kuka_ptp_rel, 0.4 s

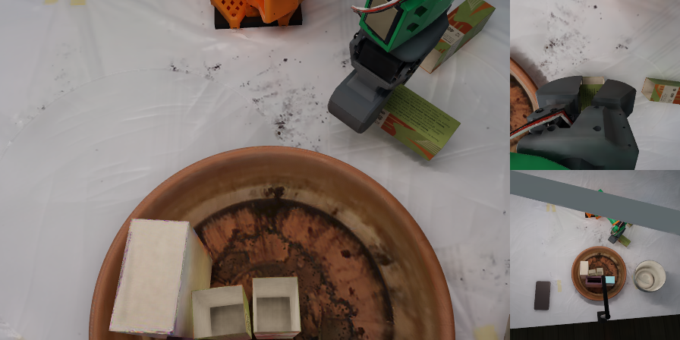R joints -34 0 17 77 -74, 140 105 45, -5 -4 -100, -73 69 1, 28. Camera 363 -8 359, -42 -1 -91, 4 100 -3

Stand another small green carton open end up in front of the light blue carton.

PTP_REL {A1 -0.11, A2 0.27, A3 -0.29, A4 -0.15, A5 -0.12}
GRIP(18.3)
